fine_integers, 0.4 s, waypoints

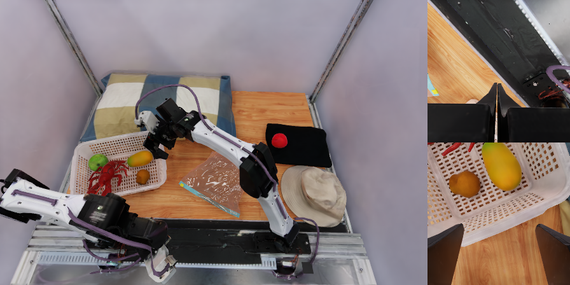R 307 163 170, 8 72 -69, 99 -14 -2, 86. L -25 106 201, -10 -38 -92, -72 66 -20, 0. Camera -149 -38 919, 54 -1 -84, 2 -100 2
30720,16302,17009,-18811,-16239,-7758,8598,-2537,10595,20061,11052,-26431,4648,0

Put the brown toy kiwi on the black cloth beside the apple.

26211,23068,13402,-16196,-18255,-6458,8496,-2538,10605,20049,11057,-26431,4639,0
